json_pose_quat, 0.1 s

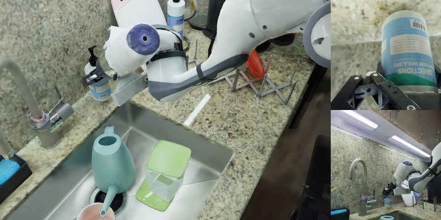R 863 -122 247, 65 -19 -73, 28 96 -1, 67. Camera 359 401 871, 30 -59 -74, -89 -45 0
{"arm": {"position": [0.863, -0.122, 0.247], "rotation": [0.361, 0.129, 0.922, -0.055], "gripper": 0.067}}

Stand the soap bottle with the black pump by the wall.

{"arm": {"position": [0.888, -0.128, 0.248], "rotation": [0.377, 0.109, 0.918, -0.047], "gripper": 0.027}}
